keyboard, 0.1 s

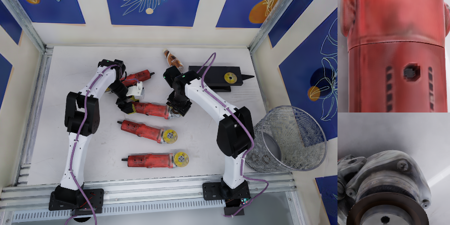R 112 839 378, -1 100 0, 79 1 -61, 40. L -80 892 413, 56 77 -31, -15 -27 -95, 65. Camera 925, 8 91 40, 100 -9 0

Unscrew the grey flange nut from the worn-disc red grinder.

R> d1 r2 w1 L> x40
